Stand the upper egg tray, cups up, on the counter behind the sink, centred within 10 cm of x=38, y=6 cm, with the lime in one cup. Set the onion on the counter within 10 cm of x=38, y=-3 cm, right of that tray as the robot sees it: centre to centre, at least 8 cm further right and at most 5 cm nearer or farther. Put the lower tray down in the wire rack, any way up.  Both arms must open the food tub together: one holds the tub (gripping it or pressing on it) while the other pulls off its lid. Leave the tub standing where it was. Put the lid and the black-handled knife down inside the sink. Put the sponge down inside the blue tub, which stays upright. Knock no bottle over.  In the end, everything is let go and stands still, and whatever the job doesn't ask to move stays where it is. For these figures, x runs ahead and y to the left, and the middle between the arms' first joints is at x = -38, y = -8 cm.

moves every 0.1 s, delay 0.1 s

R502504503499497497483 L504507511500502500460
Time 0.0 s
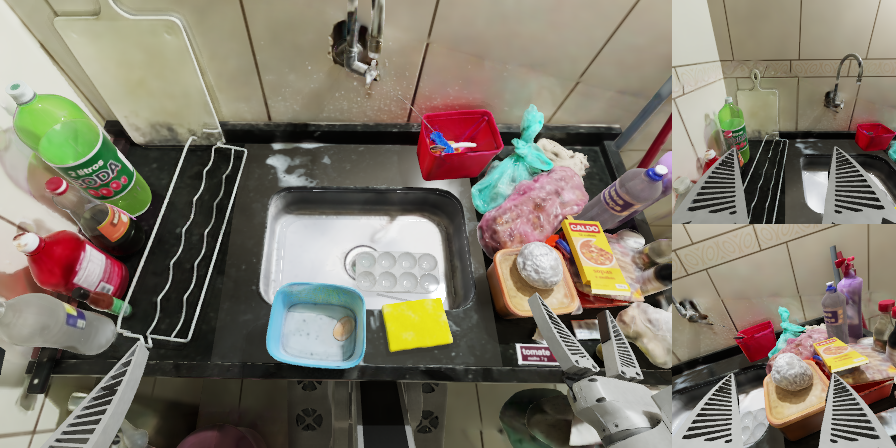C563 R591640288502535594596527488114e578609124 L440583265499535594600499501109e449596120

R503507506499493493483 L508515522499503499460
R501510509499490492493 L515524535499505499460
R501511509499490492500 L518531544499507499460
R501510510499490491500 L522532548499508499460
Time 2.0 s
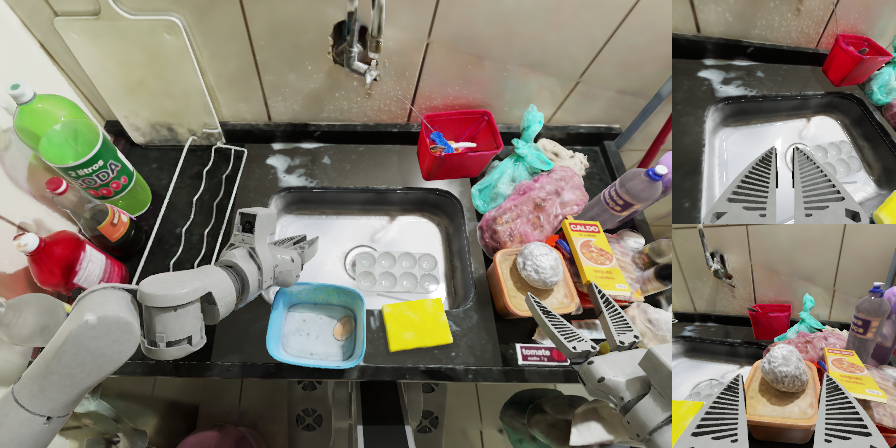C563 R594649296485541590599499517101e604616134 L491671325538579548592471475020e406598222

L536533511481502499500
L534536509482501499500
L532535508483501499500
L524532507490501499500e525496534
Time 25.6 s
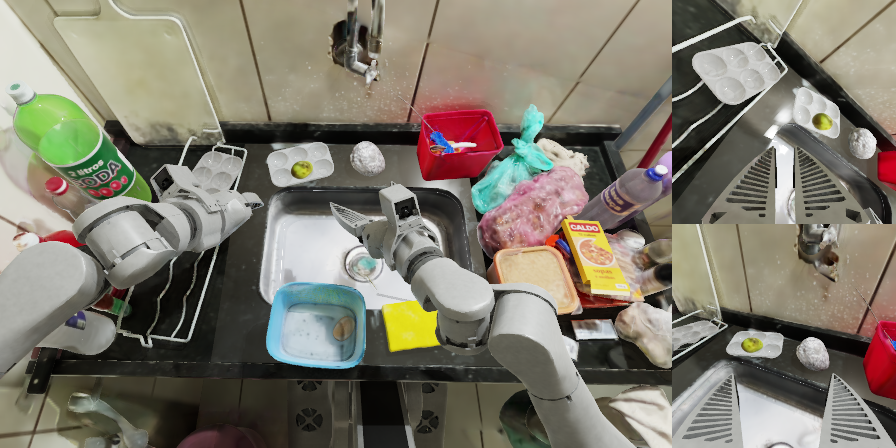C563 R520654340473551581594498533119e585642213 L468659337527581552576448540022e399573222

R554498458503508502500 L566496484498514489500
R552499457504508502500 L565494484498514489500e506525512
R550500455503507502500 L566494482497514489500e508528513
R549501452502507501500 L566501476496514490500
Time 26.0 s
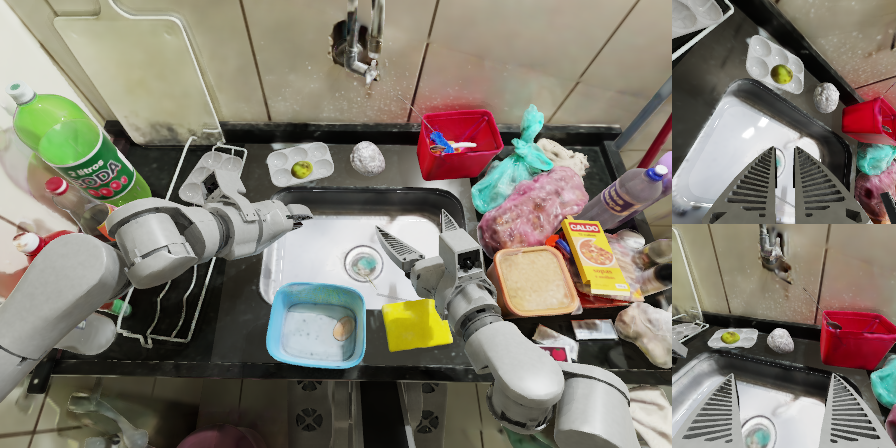C563 R541651324481546587598499522119e598642189 L493658330548577542574439527022e402580227

R545501449501505500500e529483425 L565497475497512492500
R543502447500503501500e530473423 L564492476497511493500
R539505443498502501500 L565491474497510494500
R536507441498502500500 L565490474498510494500
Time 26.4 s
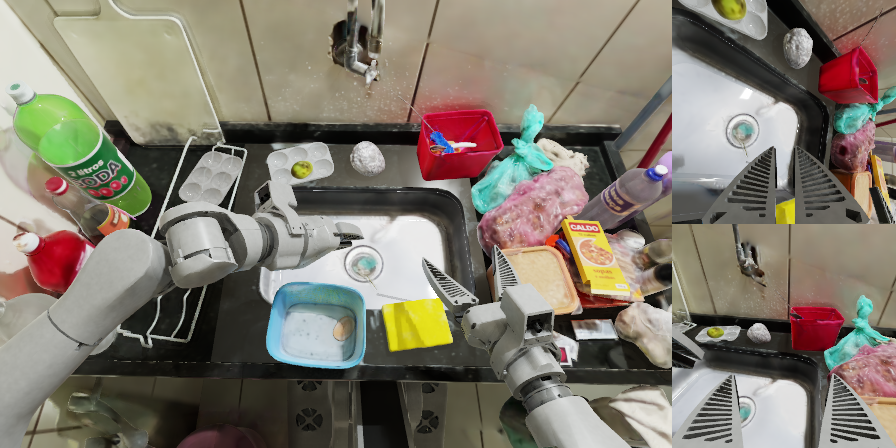C563 R558649307485544589599499517119e609632163 L515658321559574532572434521022e406588233

R535507440498502500500 L565490473498510494500
R535508439497502501500 L563491473498510495500
R539517444497502501500 L563490473498510495500
R544526451497503501500 L562489473498510494500e523508526
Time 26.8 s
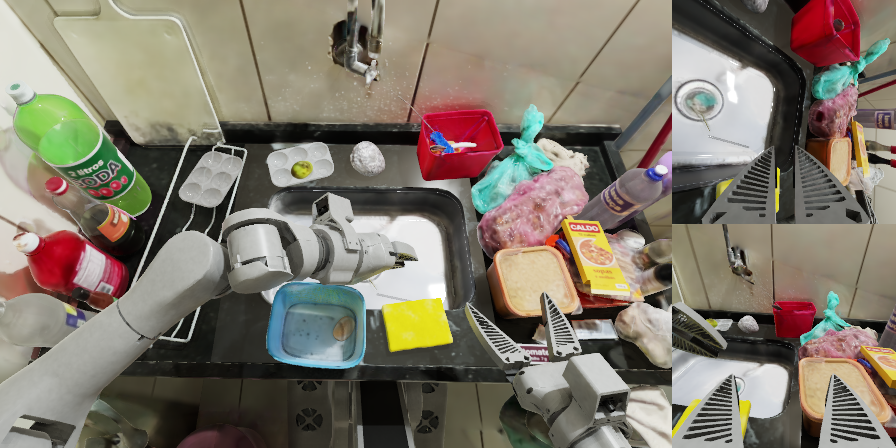C563 R573650287487543589599499515119e616608135 L540656309567571520570430514022e414595241

R546538469497504501500 L556491477498509495500e522503525
R544543487499504501500 L550489483498507495500
R536536503501503500500 L542489486499506496500
R527529511e488525505 L534492486499505497500
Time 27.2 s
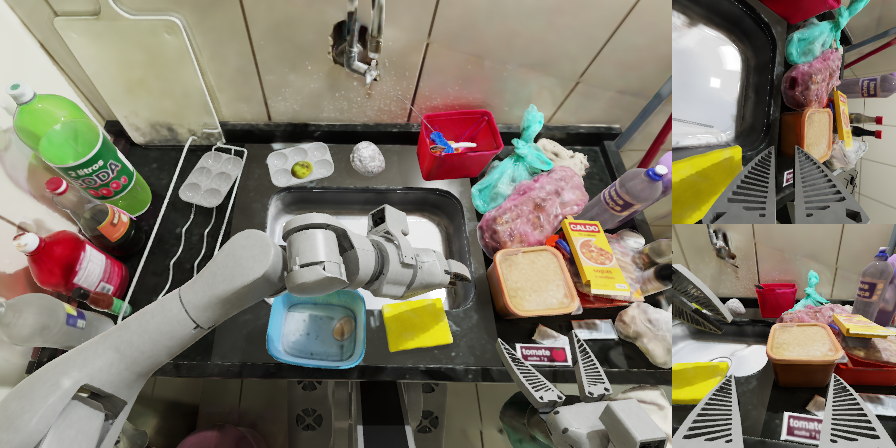C563 R590667279490545589599500511119e613595125 L561654300574567509566426508022e423597250

R517518513e487524505 L523495491499503498500e509491513
R514511511 L515497495500502498500e505486512
R508505506 L505493504
R503501503 L500495504
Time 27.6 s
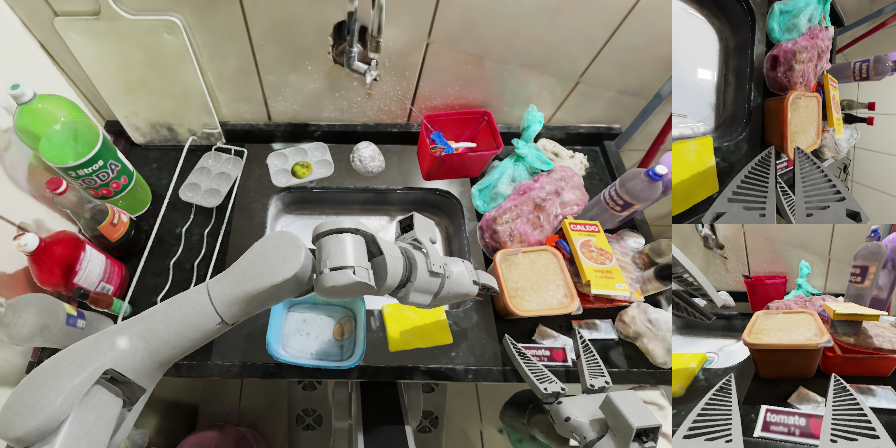C563 R594672282491545589599499511119e611600127 L567653297575565507565424506022e426596253

R502499502 L499498502
R502499502 L499499501
R502499502 L499499501
R502498502 L499498501
R501498502
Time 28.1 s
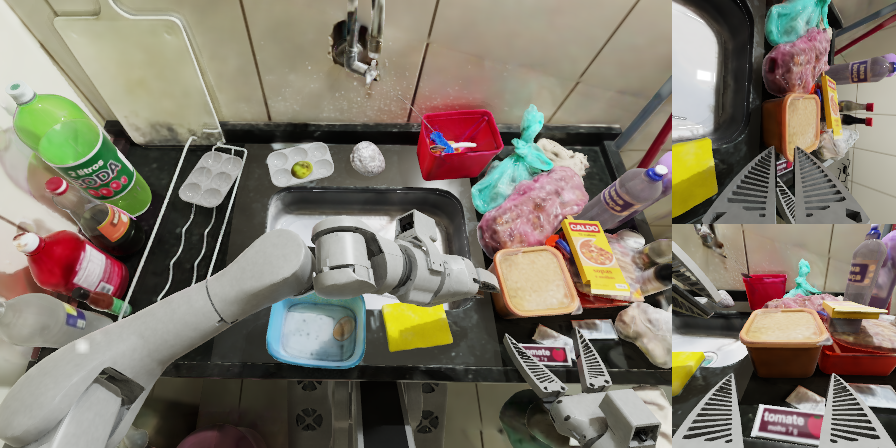C563 R594672282491545589599500511119e611601127 L567653298575565507565424507022e426596254

R501499502
R501499501
hold
hold
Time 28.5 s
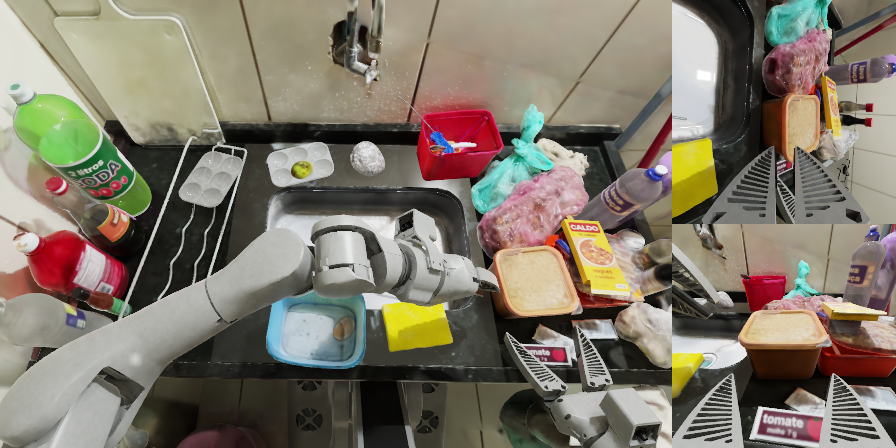C563 R594671283491544589599500510119e611602128 L567653298575565507565424507022e426596254

R499503507 L506505501500500500511
R499507514 L512510501500500500511
R498510517 L515514502500500501506
R498509518 L516514502e514499510
R498509519 L517514502e513498510
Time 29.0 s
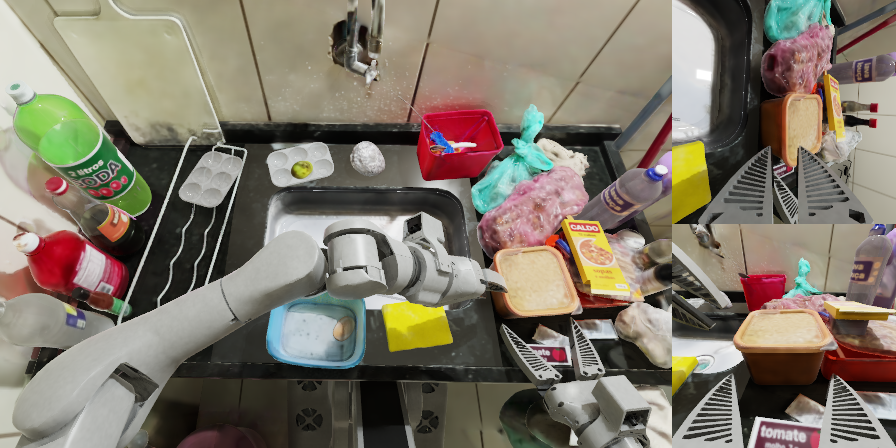C563 R593674289491544589599500510119e612608132 L572658297575566506566425507032e430597256

R499510519 L516511507
R499509518 L514510505
R499508516 L512510502
R500505509 L507506501
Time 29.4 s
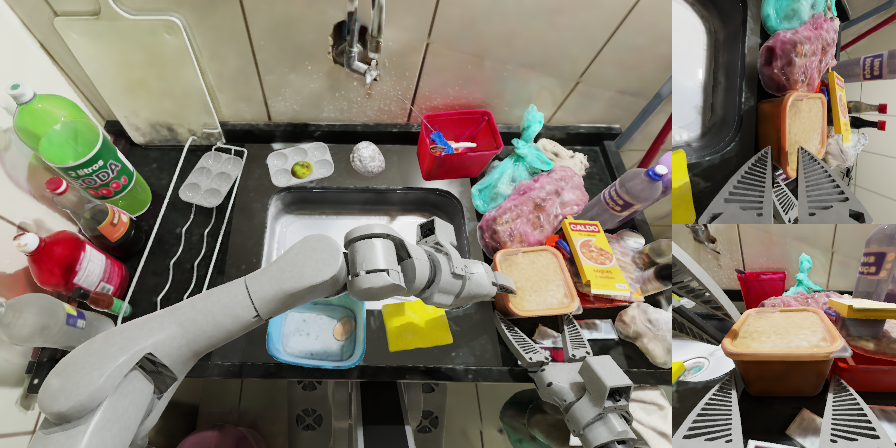C563 R593677296491544589599500510119e613614137 L578662299575566507565425507032e434597259

R501502503 L503503501e502497502
L500502501
R500502500 L499500503
R500502500
